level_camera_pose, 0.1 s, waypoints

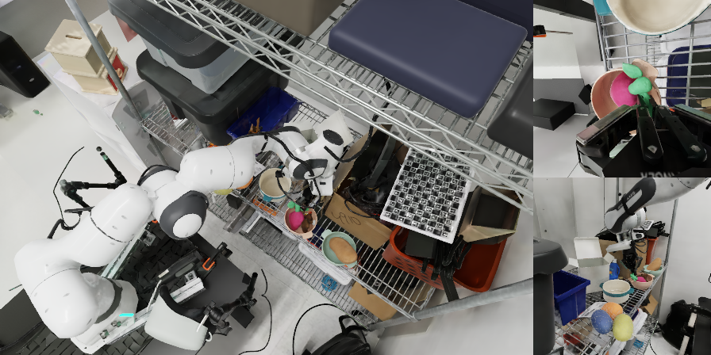R 114 1179 471, -19 95 -25, 65 31 69, 8. Camera 1251, -2 89 45, 100 2 0
R528795368481595475565531569008

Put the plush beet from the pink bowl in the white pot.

R528785367487598485567520572000
